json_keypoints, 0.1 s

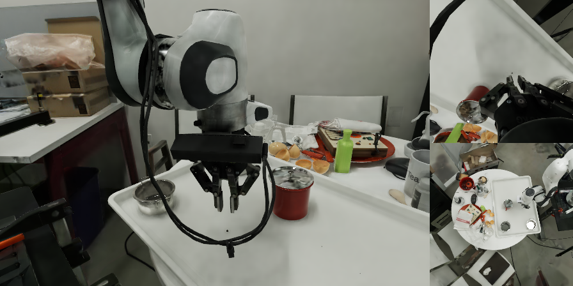R 467 -19 74, -1 0 -100, -56 83 0, 20. Camera 158 -363 403, 59 70 -39, 75 -66 -6
{"arm": {"points": [468.0, -18.8, 193.5, 478.7, -35.2, 73.4, 456.0, -1.9, 73.6]}}

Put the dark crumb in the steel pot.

{"arm": {"points": [468.7, -16.1, 166.8, 476.0, -34.3, 46.7, 460.4, 2.7, 46.9]}}
